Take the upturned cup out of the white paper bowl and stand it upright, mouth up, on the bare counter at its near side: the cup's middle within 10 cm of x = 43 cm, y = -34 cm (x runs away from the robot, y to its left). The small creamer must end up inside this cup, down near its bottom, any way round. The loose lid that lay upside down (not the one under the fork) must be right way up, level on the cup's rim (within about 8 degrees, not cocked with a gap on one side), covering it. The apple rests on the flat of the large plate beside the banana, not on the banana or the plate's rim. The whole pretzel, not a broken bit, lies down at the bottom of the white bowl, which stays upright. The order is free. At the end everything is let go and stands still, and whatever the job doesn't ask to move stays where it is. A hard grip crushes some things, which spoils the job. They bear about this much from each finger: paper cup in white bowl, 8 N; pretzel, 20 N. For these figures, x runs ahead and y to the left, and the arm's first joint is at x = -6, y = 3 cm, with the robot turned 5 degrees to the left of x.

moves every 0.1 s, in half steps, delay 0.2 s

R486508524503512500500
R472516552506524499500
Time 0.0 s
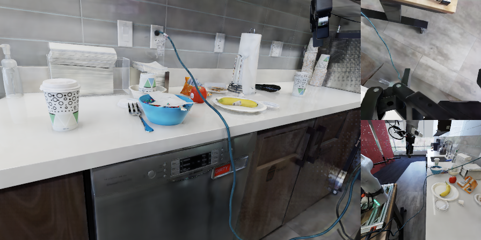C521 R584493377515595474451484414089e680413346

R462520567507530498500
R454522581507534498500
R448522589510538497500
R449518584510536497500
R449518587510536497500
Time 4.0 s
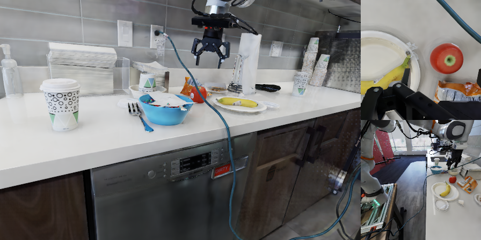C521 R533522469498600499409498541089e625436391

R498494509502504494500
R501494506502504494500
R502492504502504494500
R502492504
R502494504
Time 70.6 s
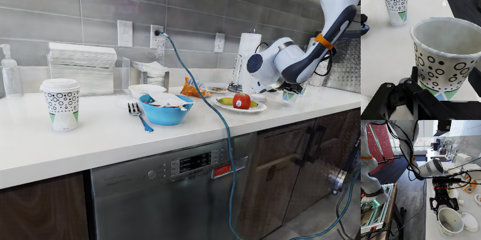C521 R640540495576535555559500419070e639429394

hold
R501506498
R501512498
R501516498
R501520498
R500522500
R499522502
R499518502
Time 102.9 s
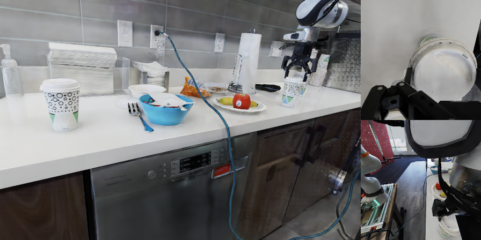C521 R640530496500600499559499419084e662419387

R499502504
R498500506
R499500504
hold
hold
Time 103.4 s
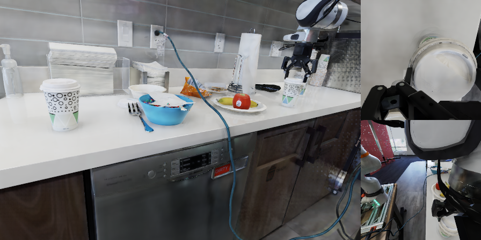C521 R640531496500600499559499419084e662419388

hold
hold
hold
R500498500500500500514
R500498500500500500506
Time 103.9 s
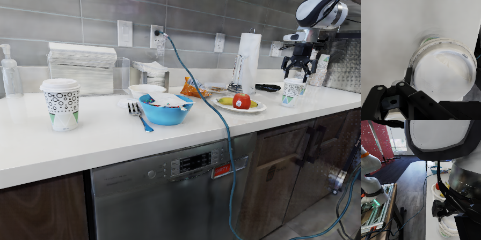C521 R640531496500600500559500419084e662419388

R500496500500500500506
R500496500
R500474500
R501452498
R501432498
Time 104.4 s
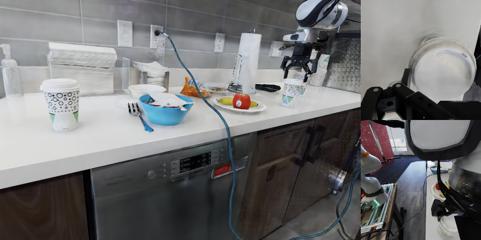C521 R640531496500600500559500420089e662419387

R502418494
R503434490
R504454488
R504476488
R504488488
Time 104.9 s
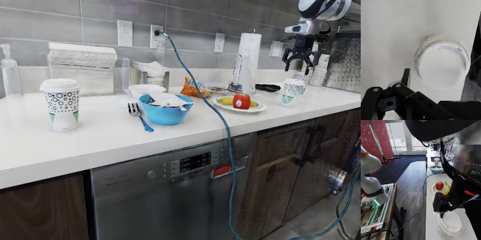C521 R640522497500600502559502420089e663418384

R503490490
R503490490
R501490493
R501492496
R498494499
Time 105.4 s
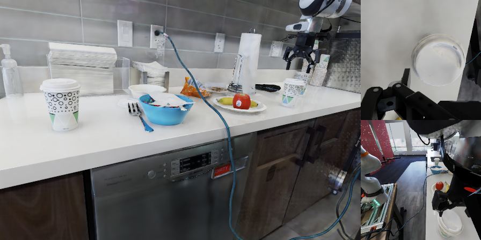C521 R641520496500600500559500419089e663418384

hold
hold
hold
hold
R470502509506490499472
